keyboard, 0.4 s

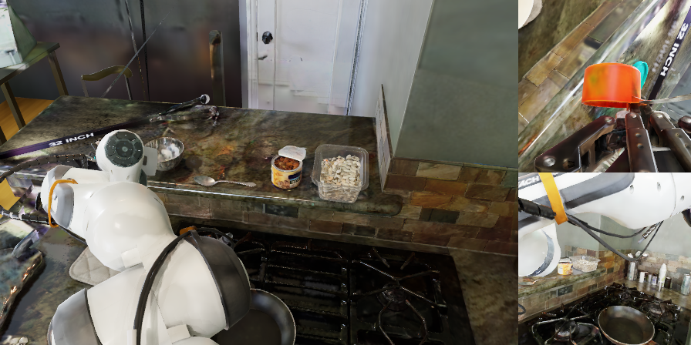R -389 626 840, -40 61 68, -58 -75 33, 5. Camera 882, 0 61 79, 100 0 0

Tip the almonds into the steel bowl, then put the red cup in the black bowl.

> a23 f58 s30 i4 q20 l16 x5
